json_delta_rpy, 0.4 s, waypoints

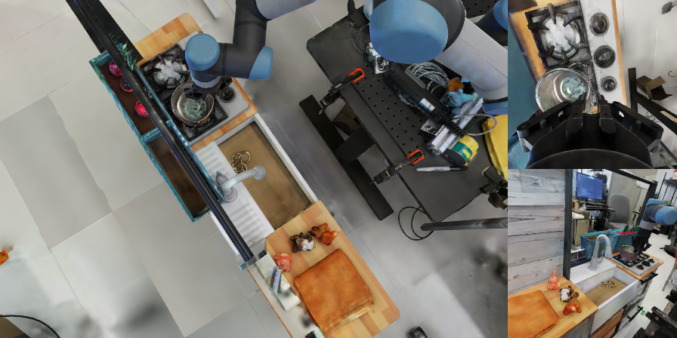R 646 -304 210, 4 0 -100, -98 18 -4, 22. Camera 750 94 1411, -8 -13 -99, -85 52 0

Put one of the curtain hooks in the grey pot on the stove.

{"arm": {"position": {"x": -2.4, "y": 20.6, "z": 34.5}, "rotation": {"roll": 2.5, "pitch": -1.7, "yaw": -17.9}}}
